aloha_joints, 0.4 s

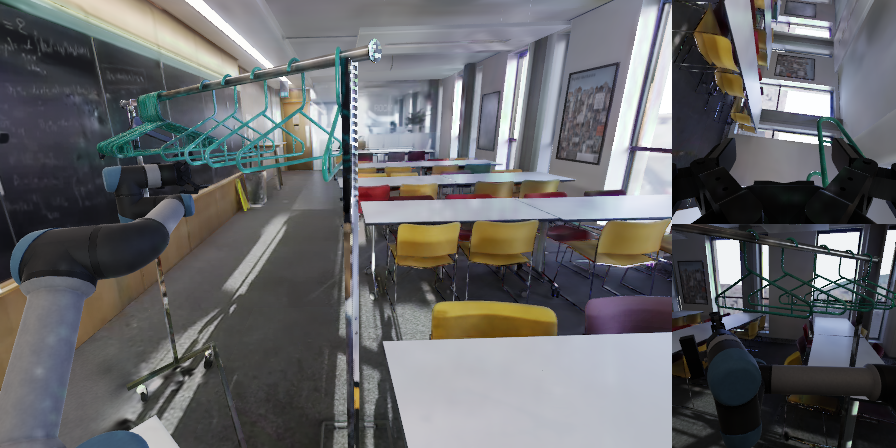R joints -116 -41 40 -175 -154 -93, 437 704 581, 100 0 -3, 3 12 99, 85. Camera 37 -504 723, 61 74 -28, 77 -64 -3
[-2.020, -0.722, 0.706, -3.058, -2.692, -1.631, 1.00]

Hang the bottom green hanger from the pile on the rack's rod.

done
